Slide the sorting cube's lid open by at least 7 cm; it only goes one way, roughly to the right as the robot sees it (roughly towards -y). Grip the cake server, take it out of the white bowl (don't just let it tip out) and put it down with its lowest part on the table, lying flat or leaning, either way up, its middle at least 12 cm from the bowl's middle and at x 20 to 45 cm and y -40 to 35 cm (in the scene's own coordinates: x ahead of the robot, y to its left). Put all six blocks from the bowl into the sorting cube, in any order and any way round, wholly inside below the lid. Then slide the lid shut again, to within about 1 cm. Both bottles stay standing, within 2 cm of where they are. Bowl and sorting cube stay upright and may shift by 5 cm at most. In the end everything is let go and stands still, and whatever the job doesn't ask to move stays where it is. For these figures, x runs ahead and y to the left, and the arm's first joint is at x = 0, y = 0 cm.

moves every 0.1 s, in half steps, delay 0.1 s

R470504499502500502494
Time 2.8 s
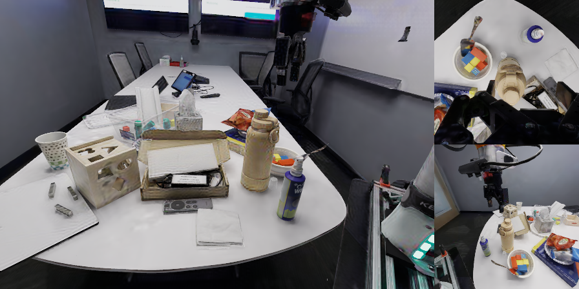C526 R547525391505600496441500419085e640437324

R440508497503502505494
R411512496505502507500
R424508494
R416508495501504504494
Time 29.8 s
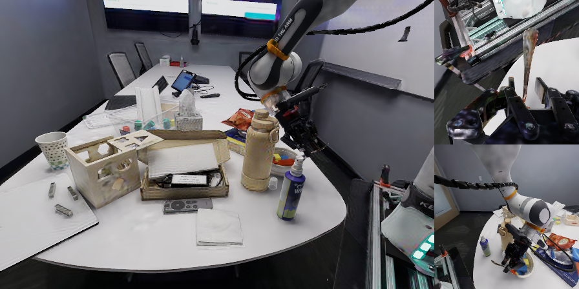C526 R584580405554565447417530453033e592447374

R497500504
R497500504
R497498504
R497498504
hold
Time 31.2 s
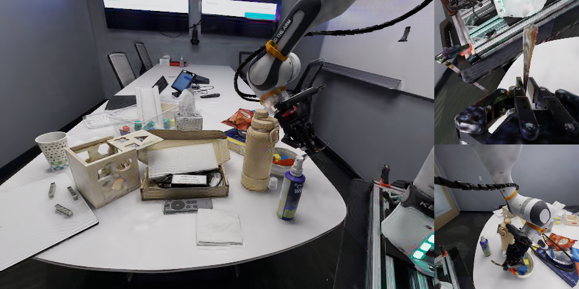C526 R584580406554565447417529452009e591448374

R500498498500502500493
R500498498500502500493
R500498498500502500494
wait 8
R500474490
R501448482
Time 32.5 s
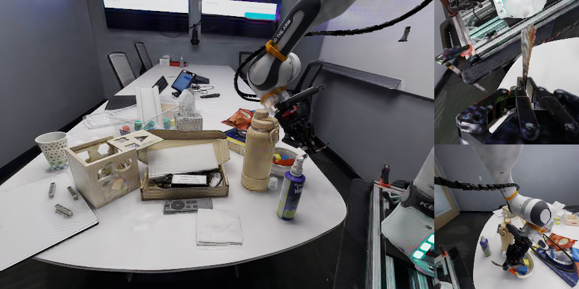C526 R584580406554565446417529452007e592447374

R504424478
R504410476
R509424494510502512494
R514442511516506521494
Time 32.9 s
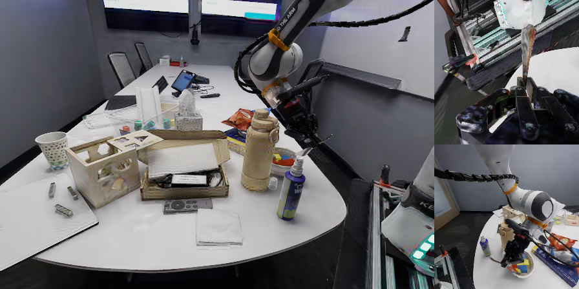C526 R584571404554564445417529453007e595444370

R522472537522510533494
R528496558527512542494
R531518575528514546494
R530530579530514548494
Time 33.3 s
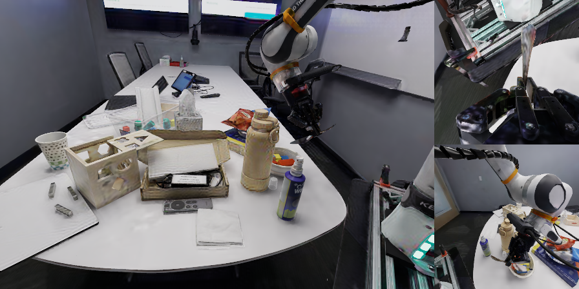C526 R586565411542575449411522460007e603439364

R526540580530514546494
R522544579530514546494
R515534554522508533494
R515538552522506533494
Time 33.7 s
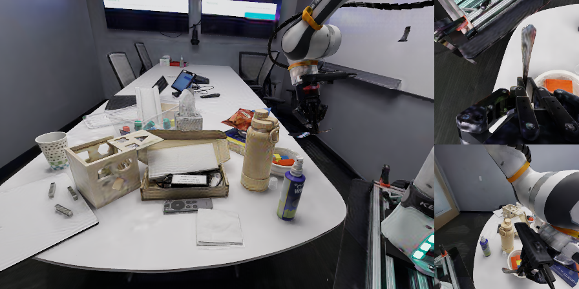C526 R590570424519588457405506471007e609438363

R510546557524506533494
R509542550523506529494
R517550554523508531494
R517560560524508533494
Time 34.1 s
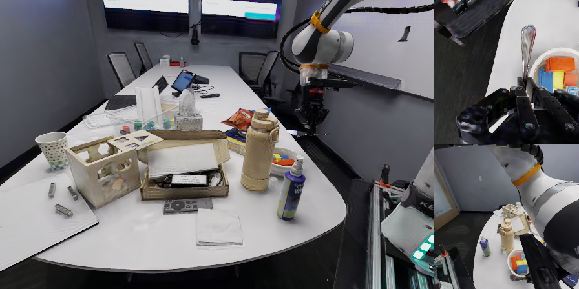C526 R591575433503594466403494476007e611438364

R517558552521506528494
R520566548522506526494
R518572548522508526494
R515582541519504520494
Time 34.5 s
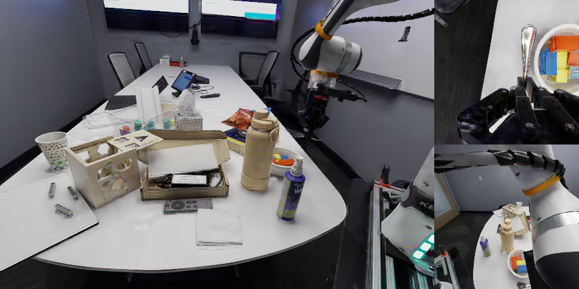C526 R592582440485596476404480481007e611440368

R518588536513500508494
R514572523508498501494
R505568519506496499494
R500560520504496499494
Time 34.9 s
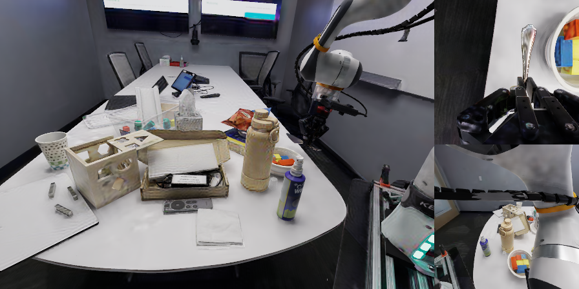C526 R595592444478596480405475483007e609443376

R501556518504496499494
R505548517504496499494
R505544515506496499494
R505538515506496499494
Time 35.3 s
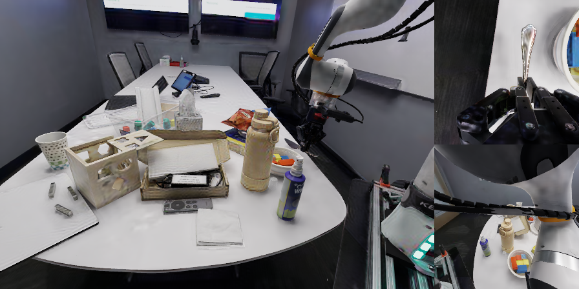C526 R594599445479596480405475483007e606447381

R504534513506496499494
R504528513506498499494
R502528511
R502528511
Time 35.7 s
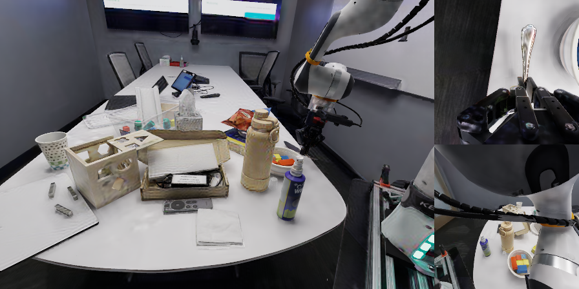C526 R594603445479596480405475483007e605449383

R504528511
R504526511504496501494
R504520511504496501494
R504516511504496501494
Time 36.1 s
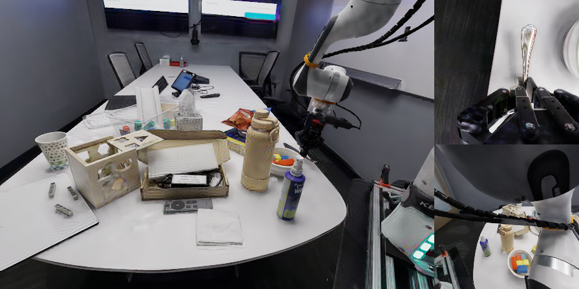C526 R594605445479596480405475483007e605450385

R502512509506496501494
R502510509506496501494
R503508507
R503508505
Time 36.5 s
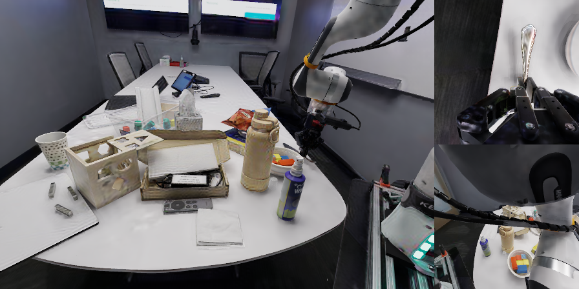C526 R594606446478596481405475482007e605450386

R504506503
R502504500
hold
hold
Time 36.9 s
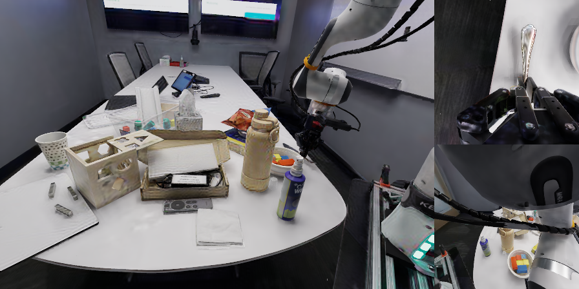C526 R595607446479596482405475480007e605451387

hold
hold
R500498498500502500522
R500498498500502500522
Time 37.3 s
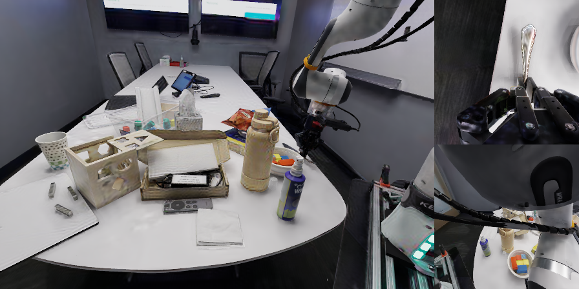C526 R595607447479596482405475480008e605451387

R500498498498500498519
R501498496498500498510
hold
hold
